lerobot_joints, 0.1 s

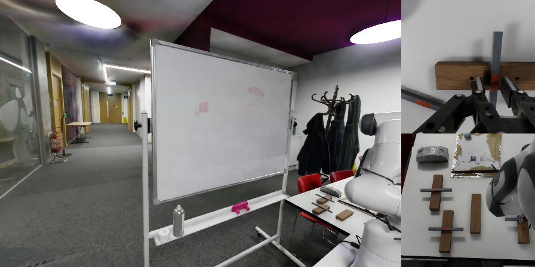R joints -67 22 -10 -139 12 161 -87, 477 89 44, 1 1 -100, -100 2 -1, 29. Camera -859 -121 665, 49 86 -13, 87 -49 4
{"j1.pos": -67.3, "j2.pos": 22.3, "j3.pos": -10.2, "j4.pos": -139.3, "j5.pos": 11.8, "j6.pos": 161.5, "j7.pos": -87.2, "grip.pos": 33}

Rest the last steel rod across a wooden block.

{"j1.pos": -62.8, "j2.pos": 17.8, "j3.pos": -14.8, "j4.pos": -139.2, "j5.pos": 9.8, "j6.pos": 155.7, "j7.pos": -77.8, "grip.pos": 36}
